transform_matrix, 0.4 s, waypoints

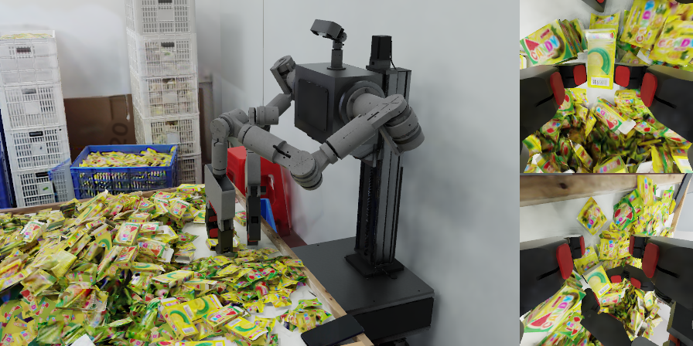R 370 155 55, 18 55 -81, 22 78 58, 106. L 484 127 30, -2 -18 -98, 1 98 -18, 27. Camera 903 1675 883, -32 -88 -34, -94 34 0
right matrix: -0.958 0.220 0.182 0.370 0.285 0.785 0.550 0.155 -0.022 0.579 -0.815 0.055; gripper: 0.106
left matrix: -1.000 0.008 -0.021 0.484 0.012 0.983 -0.181 0.127 0.019 -0.182 -0.983 0.030; gripper: 0.027

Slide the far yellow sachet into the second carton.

right matrix: -0.960 0.213 0.184 0.370 0.280 0.782 0.557 0.158 -0.025 0.586 -0.810 0.059
left matrix: -1.000 0.004 -0.021 0.483 0.007 0.984 -0.177 0.130 0.020 -0.177 -0.984 0.029; gripper: 0.018
